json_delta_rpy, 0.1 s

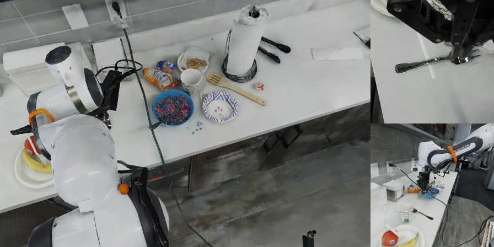R 569 181 171, 4 -8 -100, 100 -3 4, 8. Camera 101 -113 1037, 45 0 -89, 1 -100 0

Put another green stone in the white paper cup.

{"arm": {"position": {"x": -0.2, "y": 8.5, "z": -0.6}, "rotation": {"roll": 0.2, "pitch": -0.1, "yaw": -0.3}, "grip": 0.00}}
